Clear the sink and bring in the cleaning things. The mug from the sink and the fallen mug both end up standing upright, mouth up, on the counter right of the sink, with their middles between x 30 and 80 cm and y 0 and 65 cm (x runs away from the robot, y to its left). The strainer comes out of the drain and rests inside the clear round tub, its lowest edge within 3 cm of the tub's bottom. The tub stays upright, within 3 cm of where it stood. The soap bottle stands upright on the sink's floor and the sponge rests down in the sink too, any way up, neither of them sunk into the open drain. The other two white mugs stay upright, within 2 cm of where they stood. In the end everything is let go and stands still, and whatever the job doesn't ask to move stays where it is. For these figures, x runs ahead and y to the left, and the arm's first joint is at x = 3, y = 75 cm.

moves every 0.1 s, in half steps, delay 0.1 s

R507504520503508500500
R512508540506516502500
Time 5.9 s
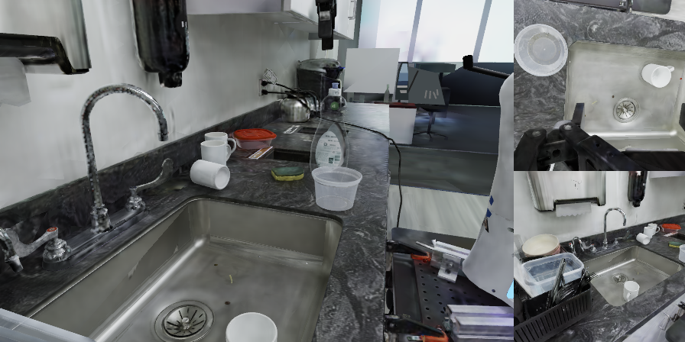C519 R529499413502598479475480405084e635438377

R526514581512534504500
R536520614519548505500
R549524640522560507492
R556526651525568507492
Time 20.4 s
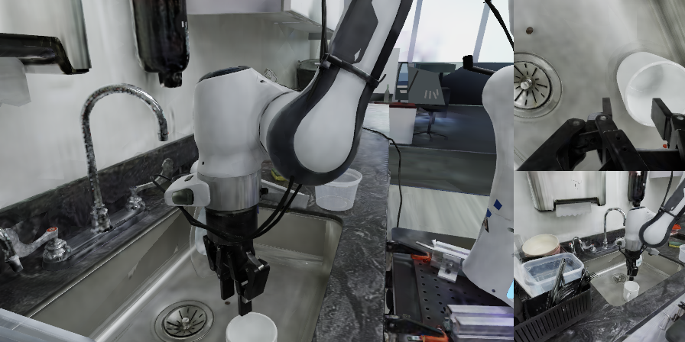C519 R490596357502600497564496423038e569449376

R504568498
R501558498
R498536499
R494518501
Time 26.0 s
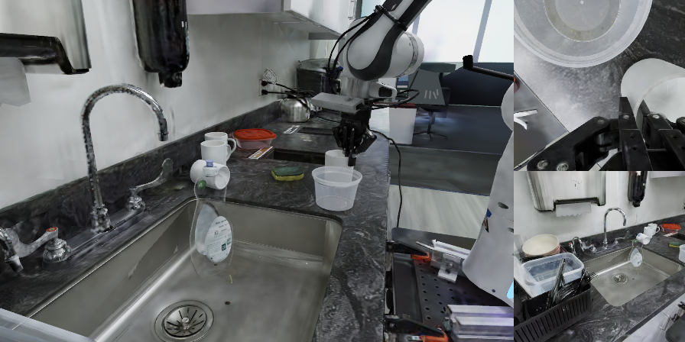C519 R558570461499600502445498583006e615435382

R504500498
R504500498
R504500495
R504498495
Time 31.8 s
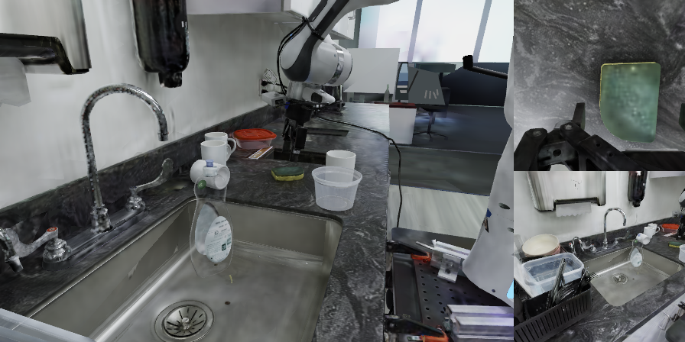C519 R519574483483599497483500599083e589444408

R503536510500496500500
R500558510
R500576510
R500572507
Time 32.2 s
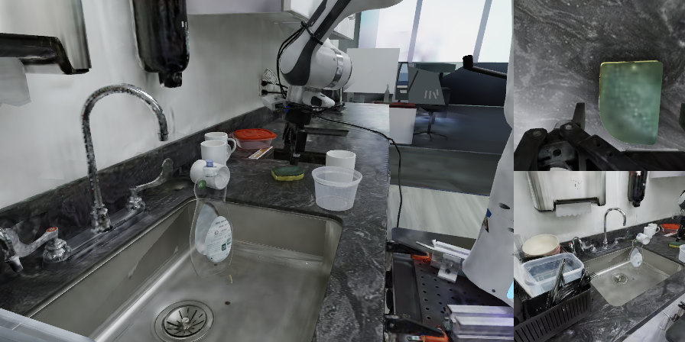C519 R520578484484599497483500599083e588445409

R496562505
R492538504
R492520504499496504500
R491508506499496504500
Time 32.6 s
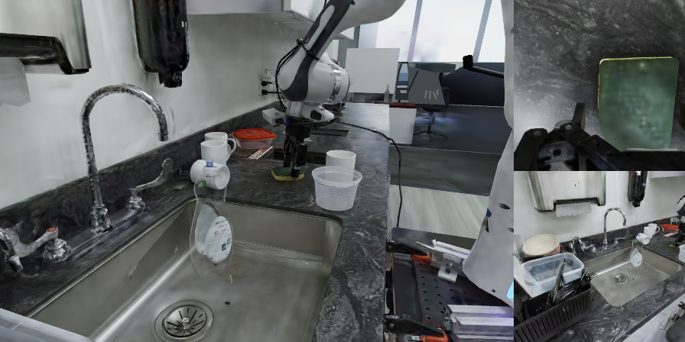C519 R520586484485599497483500599083e584448413

R492504504499496504500
R493504502499496504460
R494506501499496504460
R494506501499498504460
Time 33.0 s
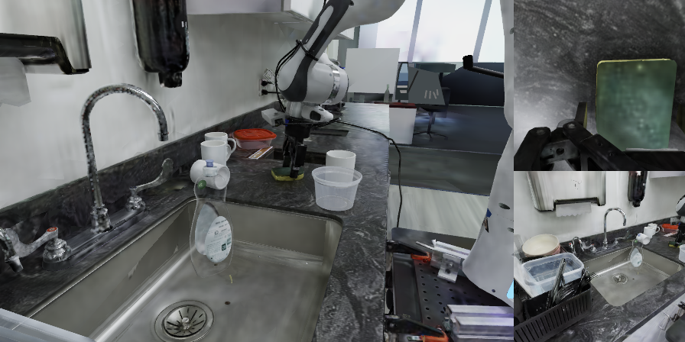C519 R520586484485599497482500598075e584448414

R496506502500498503460
R499504502499498502460
R499504502499500502460
R500502500500500500460
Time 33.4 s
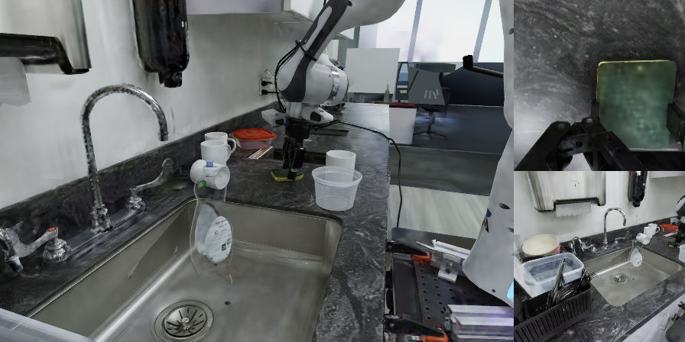C519 R519587485483599497481500598057e584448414

R500502500500500500460
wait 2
R498486499
R500470497
R489456474500488497490
R480444450500478497490
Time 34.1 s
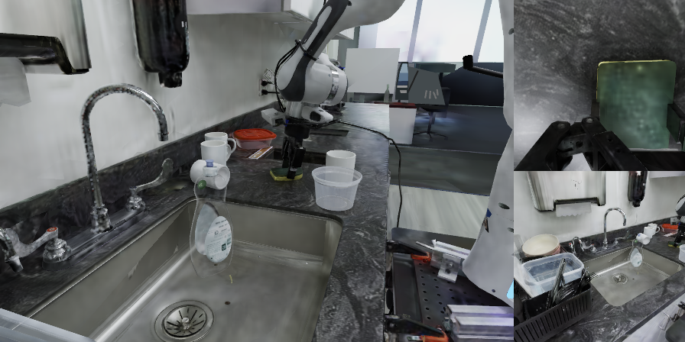C519 R519586485483598497481500598057e584448414

R467434402499460494490
R461428364499444492490
R466434333500432490490
R476440318503426490490
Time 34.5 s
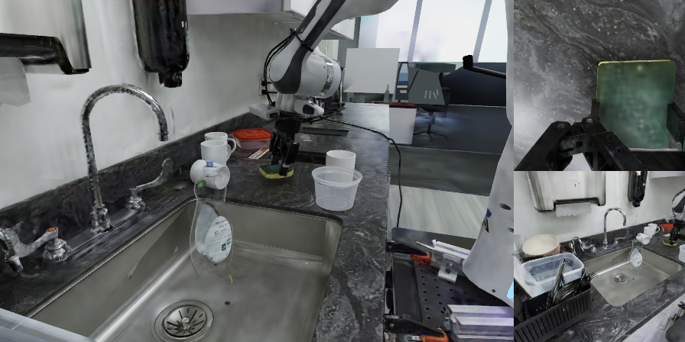C519 R510580474484599494462499592057e585446409

R495456310503422490490
R509468310504420491490
R525484313505420494490
R535496316505418494490
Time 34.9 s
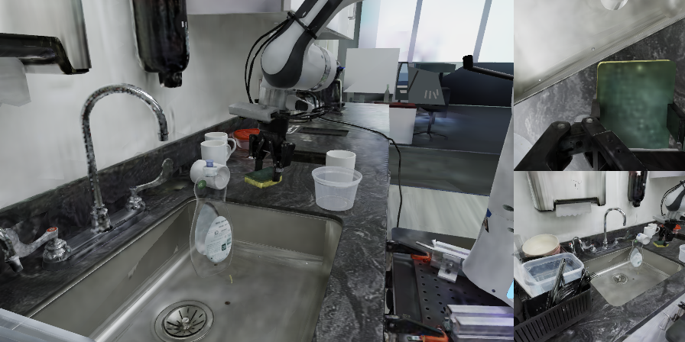C519 R502576446489599490429499570057e587442399

R542516323506416495490
R544530330507414498490
R540554349506412499490
R535574363504412501490
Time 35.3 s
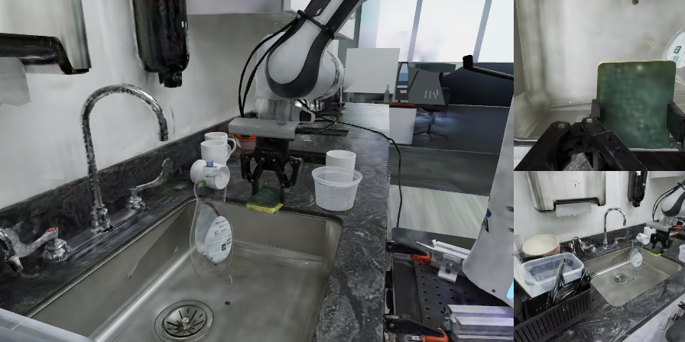C519 R503580418496599487405500533057e588440392

R519602396502412501490
R502630421498412499490
R487648457495420496490
R476658482494428495490
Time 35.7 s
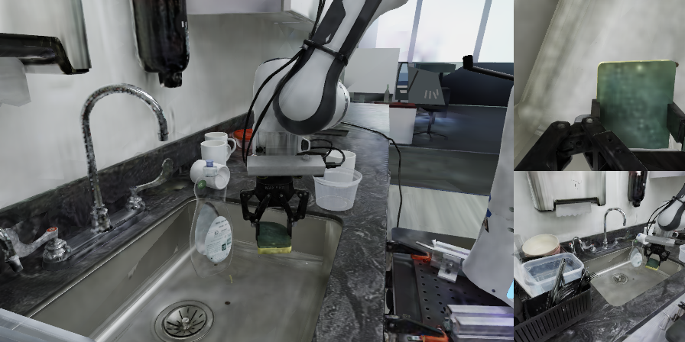C519 R506594400501599486401499488057e580444392

R470642500495446496490
R470624510497462498490
R479592514500478497490
R487566513501488498490
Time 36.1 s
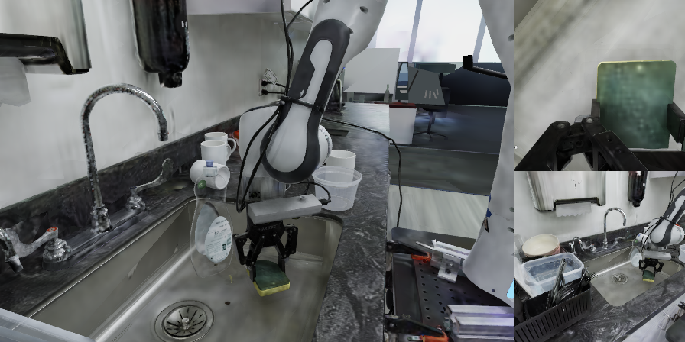C519 R503615398506598483407499462057e564456401

R493534512504492498490
R497512510506494499490
R500500510506494499490
R501494511506496499490
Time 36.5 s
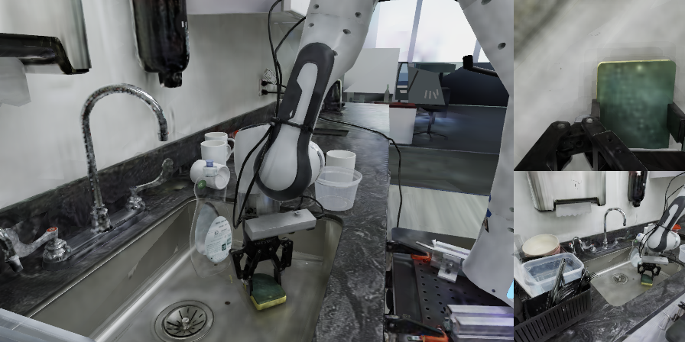C519 R501622398507598482408499460057e558462404

R504494511506496499490
R506494509506496499490
R507494508504498498490
R504494505
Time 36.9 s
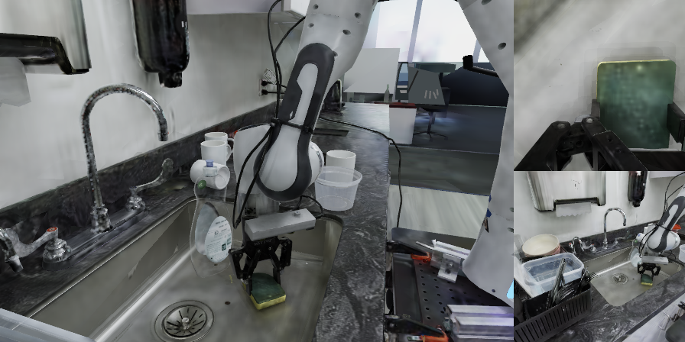C519 R501622399507598483409499458057e558462404

R503492502
R503492502
R503492500
R504494498
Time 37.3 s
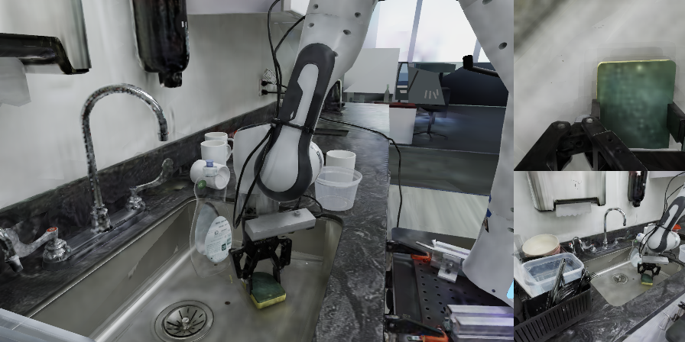C519 R501622400507598484409500458057e558462403

R505496496
R507498498
R507498498
R508498499
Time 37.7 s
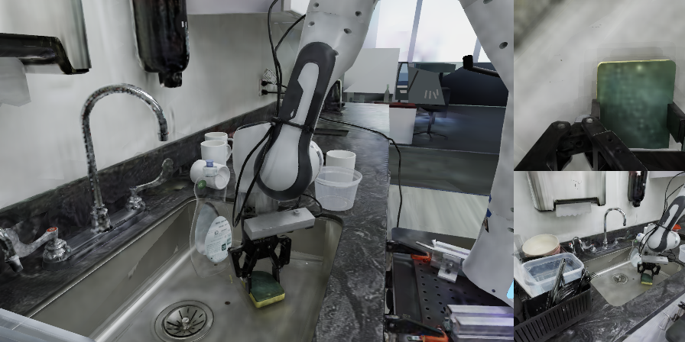C519 R501621400507598484409500459057e558461403

R507498498
R506498499
hold
hold
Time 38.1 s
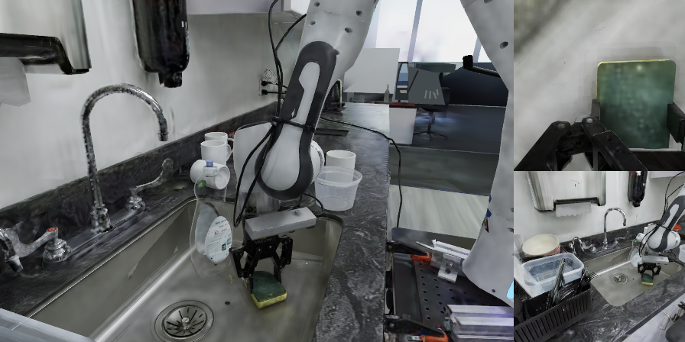C519 R501621399508598484409500459057e558461403

hold
hold
hold
R500500500500500500526
R500500500500500500526
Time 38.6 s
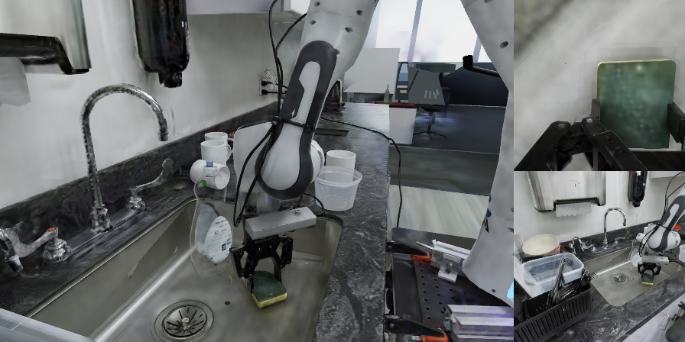C519 R502621399508598484409500459057e558461403

R500500500500500500526
R500500500500500500519
R500500500500500500510
hold
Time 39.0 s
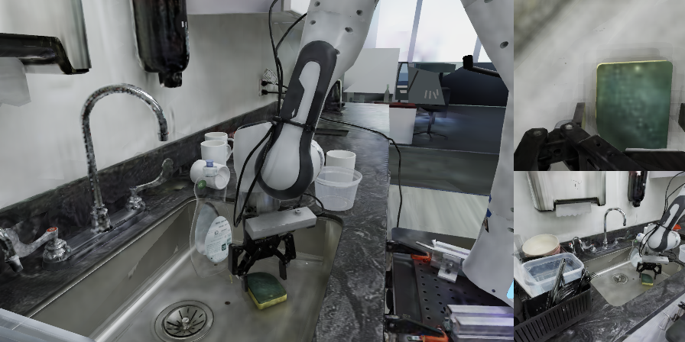C519 R502621399508598484409500459083e559461403

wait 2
R498482503
R496466505
R490450493503498502500
R486442479506500502500
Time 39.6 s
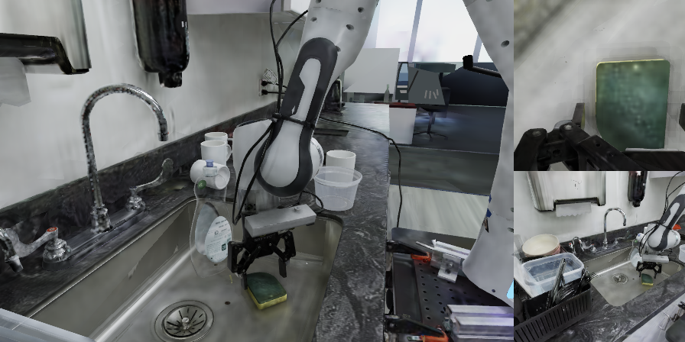C519 R501619400508598484409501458083e559459402

R469444441512500504485
R452448408516498505485
R420468394520498507471
R393486393520498507481
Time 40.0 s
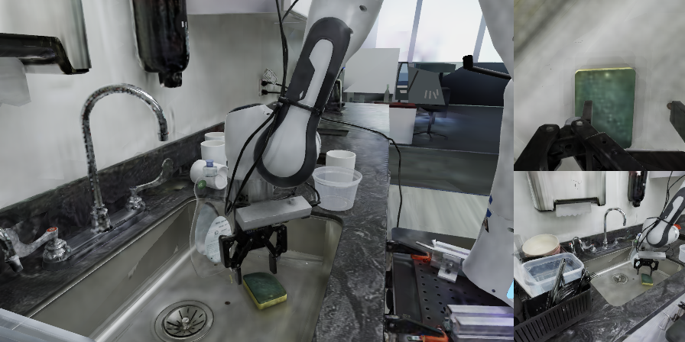C519 R496611392506599490409501458069e562455395

R364508421518500506464
R342528450516502505473
R346544488509502504478
R356556513505502504488
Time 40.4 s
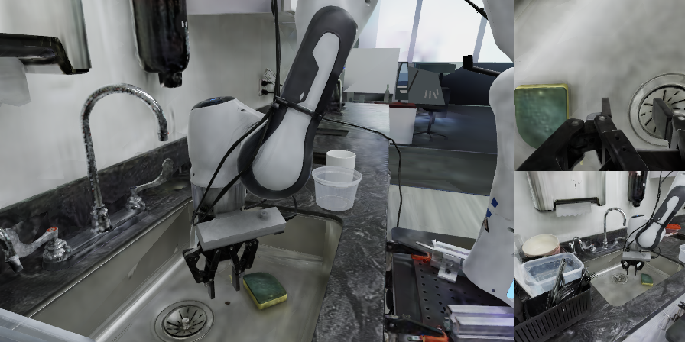C519 R479607378502600499409501458035e558457384

R393564524
R422568523
R451556511
R469542501
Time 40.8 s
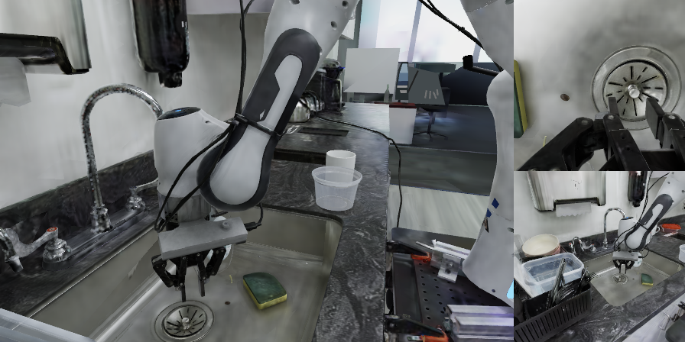C519 R466612382500600501409501459028e550466383

R477530497
R482522497
R484520498
R487520497
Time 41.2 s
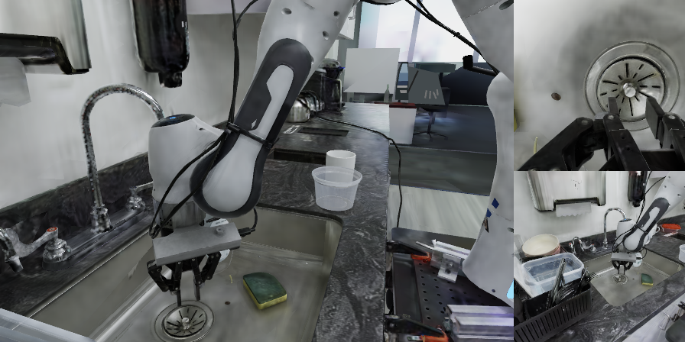C519 R464614382500600501409501460028e548469383

R491516496
R495510496
R498504496
hold
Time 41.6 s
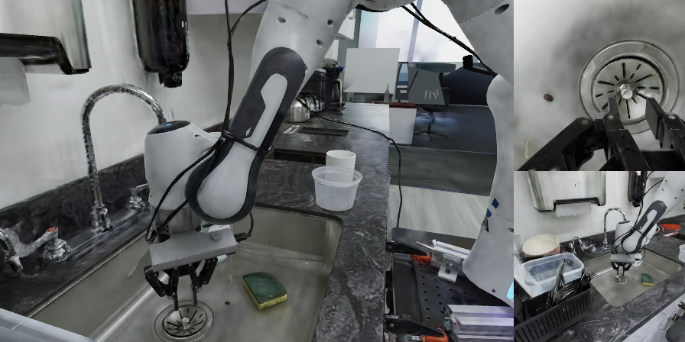C519 R462617382501600501409501459028e546471383

R502496497
R501494498
R503496500
R503496500
R503496500
R503496500
R503496500
R503496500
R502514501
R500532503
R500552503
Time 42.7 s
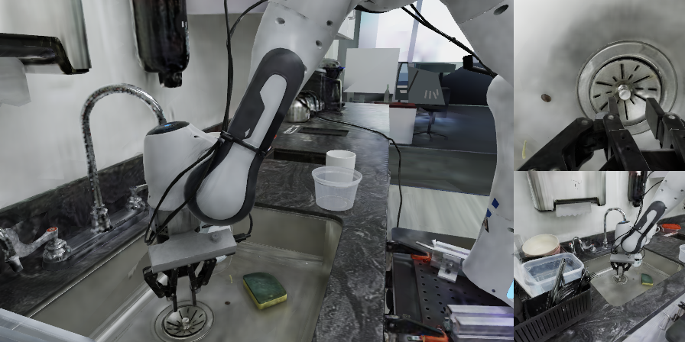C519 R462617382501600501409501458028e546472383

R499568502
R493568502
R485562503
R482544504498500506500
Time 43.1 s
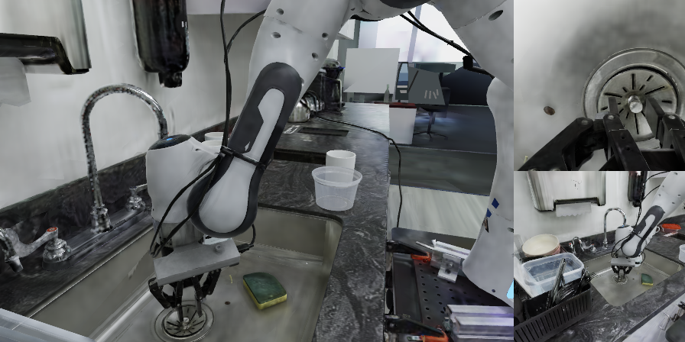C519 R464623381503600501409503458028e544475383

R479530504498500506500
R479518504500500507500
R482516504498502506500
R483518502498502506500
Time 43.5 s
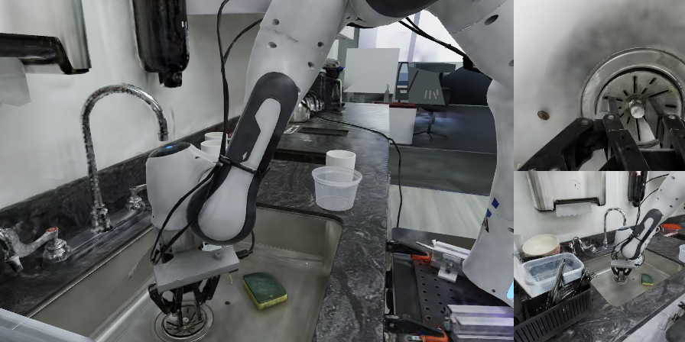C519 R464626382503600501409503458028e542477384

R486516502498502506500
R487516500
R491512498
R494506498500500503472
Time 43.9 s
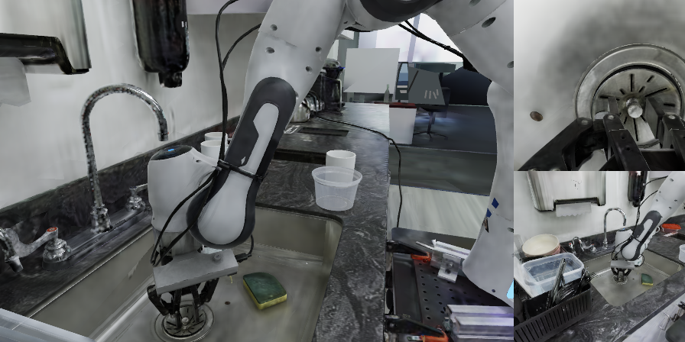C519 R463628382501600500409501458028e542478384

R496500499500500500472
R500498500500500500476
R501496498500500500486
R503496500500500500489
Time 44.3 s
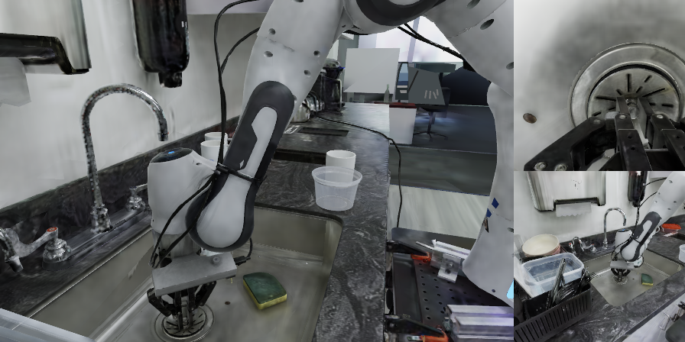C519 R462629382500600500409500458011e541479384

R503496500500500500489
R503496500500500500489
R503496500
R503496500
R503496500
R503496500
R503496500
R503496500
R503496500
R503496500
R503498500
R503498500
R503498500
R504498501
R504476501
R503452500
R504432501
R507420500
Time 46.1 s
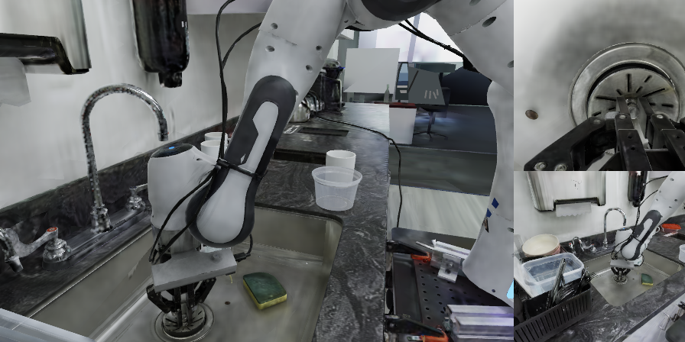C519 R461625382499600499409499458011e543477384

R531410499505512494490
R556406495509522489490
R593390503511540486490
R619376513512554484490
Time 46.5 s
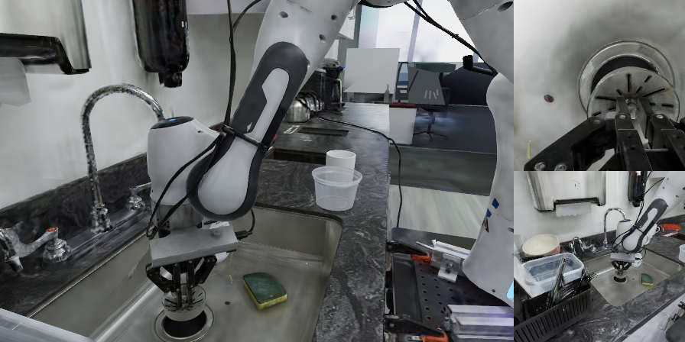C519 R463613381500600501407500463011e549467383

R634364535508562486490
R641356553506566489490
R639356571502566491490
R638358583499566494490
